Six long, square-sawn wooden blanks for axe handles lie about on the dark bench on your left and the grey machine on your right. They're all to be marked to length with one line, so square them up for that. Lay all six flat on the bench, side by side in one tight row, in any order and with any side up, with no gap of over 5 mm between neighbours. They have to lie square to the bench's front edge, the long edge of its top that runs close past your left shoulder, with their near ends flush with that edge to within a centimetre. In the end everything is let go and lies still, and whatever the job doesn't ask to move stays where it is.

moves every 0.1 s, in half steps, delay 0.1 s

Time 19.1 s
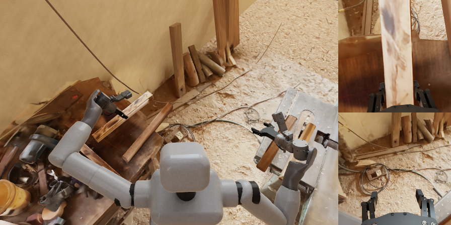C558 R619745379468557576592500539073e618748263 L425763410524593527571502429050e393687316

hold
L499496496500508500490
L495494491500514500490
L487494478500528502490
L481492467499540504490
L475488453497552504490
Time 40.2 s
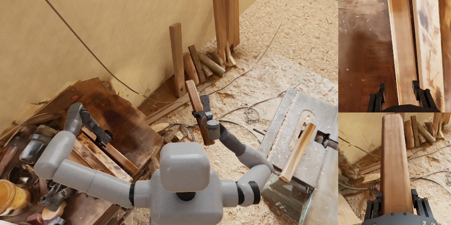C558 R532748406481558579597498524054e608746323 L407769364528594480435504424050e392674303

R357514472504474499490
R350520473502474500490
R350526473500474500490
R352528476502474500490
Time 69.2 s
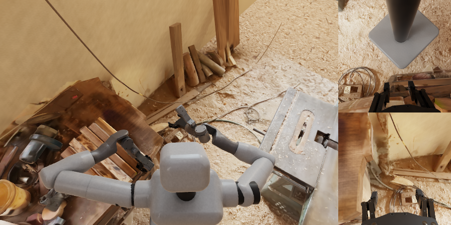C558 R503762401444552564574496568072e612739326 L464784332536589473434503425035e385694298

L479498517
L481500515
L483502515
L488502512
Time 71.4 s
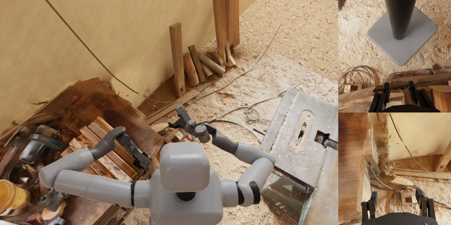C558 R503762401444552564574496568072e612739326 L461783335535589472434503425035e385693298

L511462492
L511446496
L499448508504504501537
L490458514505504505537
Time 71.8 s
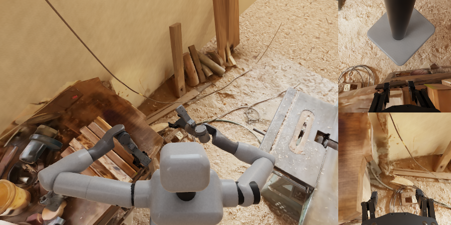C558 R503762401444552564574496568072e612739326 L461775335534590473433502426048e385692296

L465466529511508518524e507462505
L440472543519514533506e512446514
L419468551525518545500
L410464552528518551500
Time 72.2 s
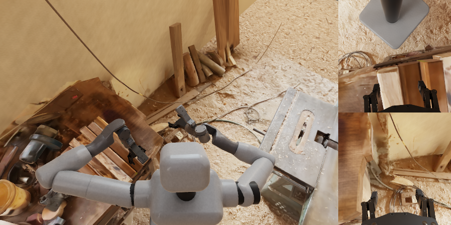C558 R503762401444552564574496568072e612739326 L449769344511598483427496431072e387684297

L405462547530518554500
L406462541530518554500
L420468531525516547500
L434474522520514540500
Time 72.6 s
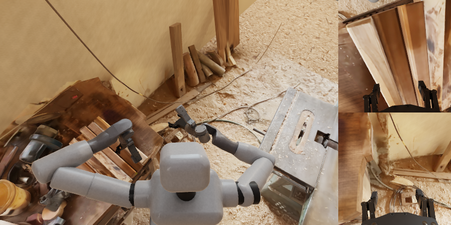C558 R503762401444552564574496568072e612739326 L429761354472596506424482438072e392670297

L456484511512508526500
L474492500506504515500
L488498496503502507500
L499502494
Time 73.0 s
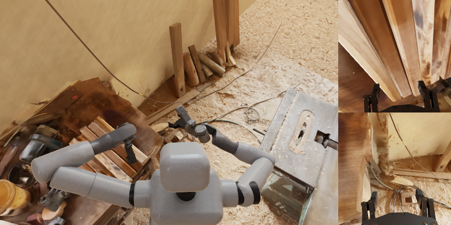C558 R503762401444552564574496568072e612739326 L422759357460590514424476439072e395666296

L501502494
L501502494
L501502494
L503502494
L503502496
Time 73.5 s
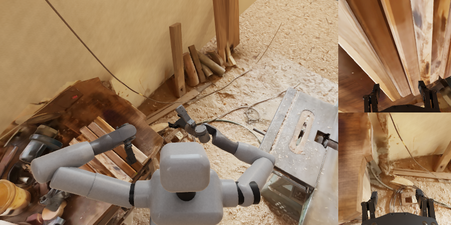C558 R503762401444552564574496568072e612739326 L422759356460590514424476439072e395666296

hold
hold
hold
hold
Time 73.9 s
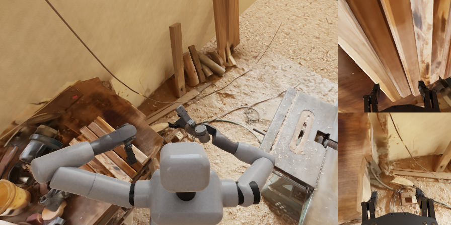C558 R503762401444552564574496568072e612739326 L422759356460591514424476440072e395665296

hold
hold
hold
hold
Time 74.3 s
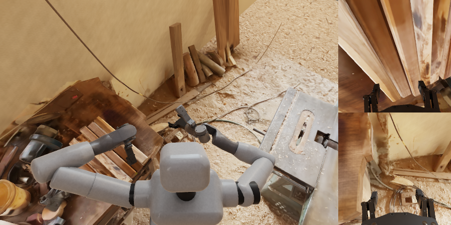C558 R503762401444552564574496568072e612739326 L422759356460591514424476440072e395665296

hold
hold
hold
hold
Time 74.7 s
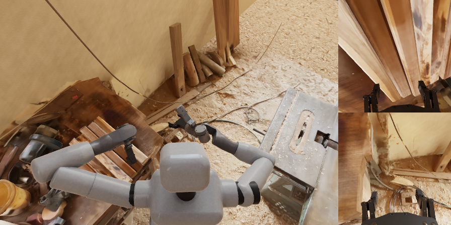C558 R503762401444552564574496568072e612739326 L422759356460591514424476440072e395665296

done
